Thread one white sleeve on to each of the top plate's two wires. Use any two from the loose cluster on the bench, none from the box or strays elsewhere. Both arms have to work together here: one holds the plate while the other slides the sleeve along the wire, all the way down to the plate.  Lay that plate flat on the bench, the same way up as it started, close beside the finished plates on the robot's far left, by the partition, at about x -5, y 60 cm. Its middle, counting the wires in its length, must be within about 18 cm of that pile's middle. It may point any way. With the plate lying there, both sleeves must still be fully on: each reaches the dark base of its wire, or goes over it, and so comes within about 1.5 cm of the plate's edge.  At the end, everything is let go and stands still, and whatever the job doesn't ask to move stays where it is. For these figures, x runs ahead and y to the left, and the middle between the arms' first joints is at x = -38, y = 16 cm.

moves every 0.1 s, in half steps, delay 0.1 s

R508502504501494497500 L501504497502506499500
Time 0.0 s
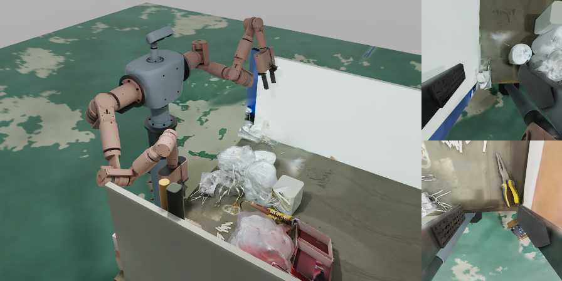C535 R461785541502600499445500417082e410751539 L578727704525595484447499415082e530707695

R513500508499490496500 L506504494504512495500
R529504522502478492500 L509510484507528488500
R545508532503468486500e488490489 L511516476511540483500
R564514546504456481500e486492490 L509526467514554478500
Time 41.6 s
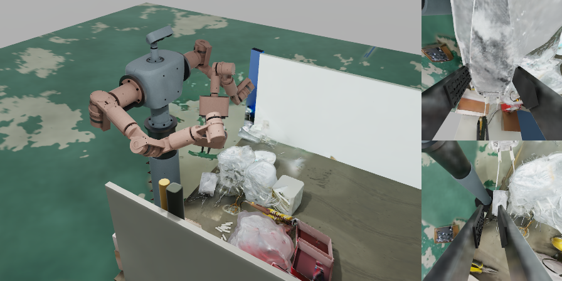C535 R490756594489585552599516495020e440721550 L500767649496594465600504498060e534746706

R476482435 L501496502
R484488458
R489492473 Le519482507
R497496488 Le519482507
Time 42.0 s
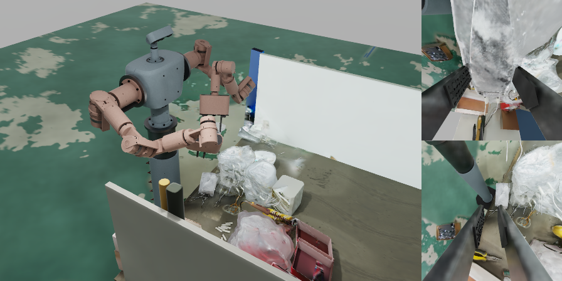C535 R486753582490585552599516494020e435718545 L501766650496593464600504499060e536744707

R499498496
hold
hold
L502500499e503496501
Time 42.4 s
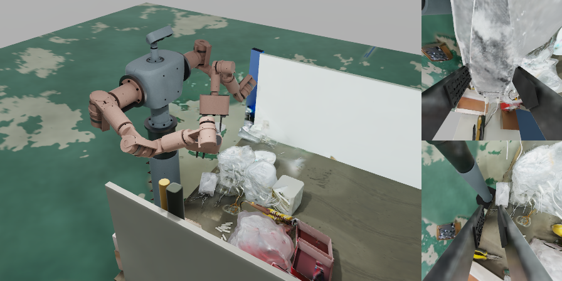C535 R486753581490585552599516494020e435717544 L501766650496593464600503499060e538742708

L506496491497496499490e498502501
L514490481493492500490e493508500
L524486474488490501490e489518502
L533482471485486503490e485524503
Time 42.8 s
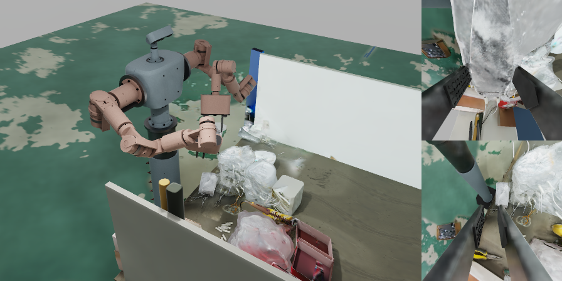C535 R486753581490585552599516494020e435717544 L503765647498592461600503502060e537743708

L544480468484482501490e482528502
L555480471484476501490e478530503
L567482474483472504490e474534505
L578488484484468506490e473538506
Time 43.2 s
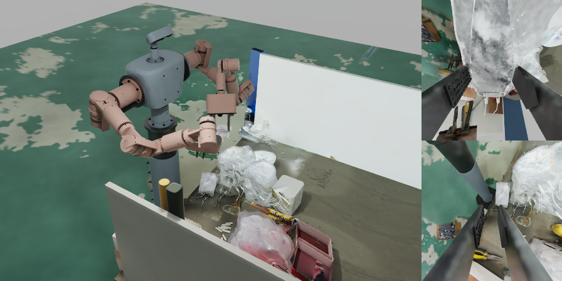C535 R486753581490585552599516494020e435717544 L513761641504587451599505516060e533749708

L588496499487464506490e471538507
L595506513493462507490e468538507
L601518529497458509490e467536508
L600532546501456512490e465538509
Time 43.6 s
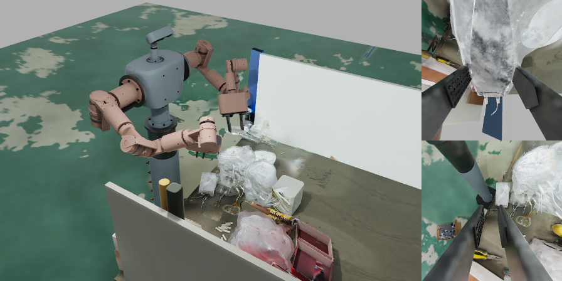C535 R486753581490585552599516494020e435717544 L533760642514583447591510540060e527756709

L595548564504456514490e465538512
L585560578508454516490e465536512
L573572591512456518490e466534513
L558580601513458520490e467532512
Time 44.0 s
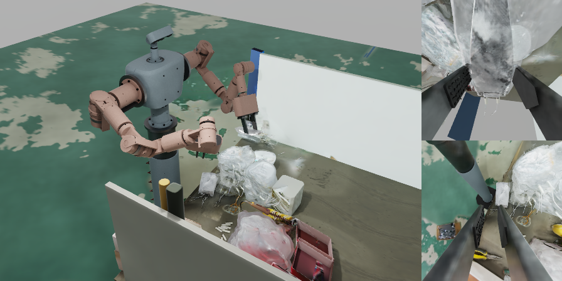C535 R486753581490585552599516494020e435717544 L552771656522587456573516567060e520763711

L542584606517460522490e468530514
L526582608519464521490e472524512
L512578605517468522490e473522513
L501570595516472521490e476520511
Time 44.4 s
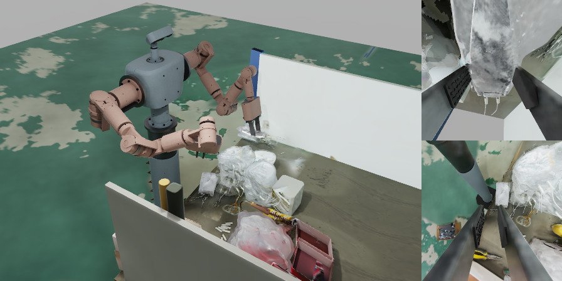C535 R486753581490585552599516494020e435717544 L560787678518595473550515586060e514769714

L493560584515476519490e481516511
L489548567513480516490e484512508
L490536550509486511490e487510506
L493520529506494506490e492506503
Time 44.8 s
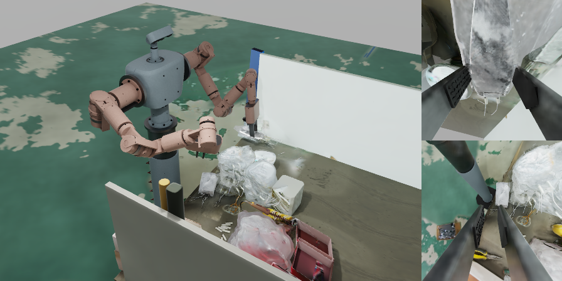C535 R486753581490585552599516494020e435717544 L559799694509598485533511594060e510772716

L498506511e498502501
hold
hold
hold
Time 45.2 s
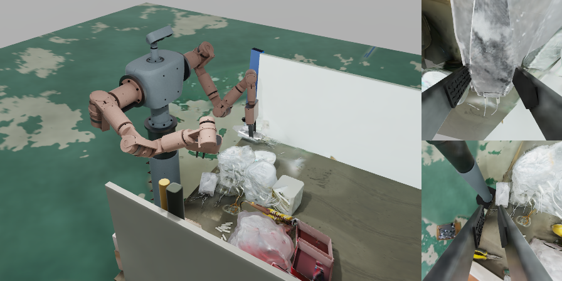C535 R486753581490585552599516494020e435717544 L558801696507599487532510594060e509773716

hold
L497512499501498497490
L490524499502496496490
L477552501506492491490
L468574499507490486490e416554544
L462582501507492486490e417558560
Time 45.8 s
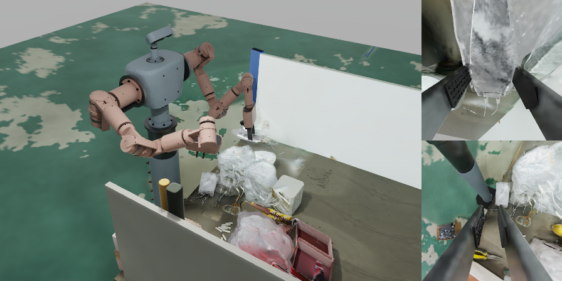C535 R486753581490585552599516494020e435717544 L556807696513599490527506596060e501777719

L467582505507494488490
L479564504504498495490
L488548503e487524545
L497532502e510520544
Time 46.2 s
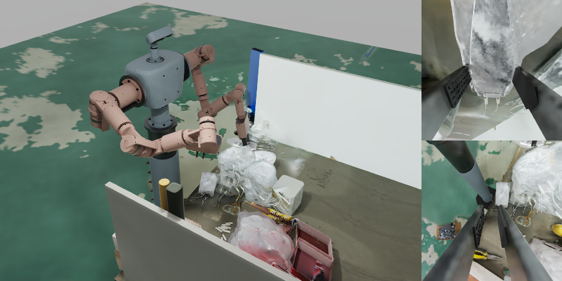C535 R486753581490585552599516494020e435717544 L550822697520598494523501597060e487785728

L502524506
L501512502
hold
hold
